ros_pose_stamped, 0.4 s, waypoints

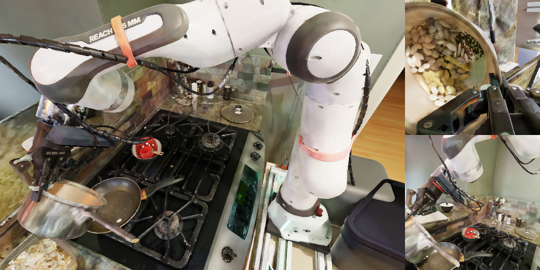R 583 382 310, 5 67 -74, 7 74 67, 6. Camera 156 477 699, 28 -70 -66, -93 -37 0
pose: {position: {x: 0.5828, y: 0.3818, z: 0.3097}, orientation: {x: 0.041, y: 0.932, z: 0.361, w: 0.013}}
gripper: {position: 0.0064}

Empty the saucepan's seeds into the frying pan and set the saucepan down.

pose: {position: {x: 0.5799, y: 0.3811, z: 0.3096}, orientation: {x: 0.041, y: 0.932, z: 0.360, w: 0.012}}
gripper: {position: 0.0002}
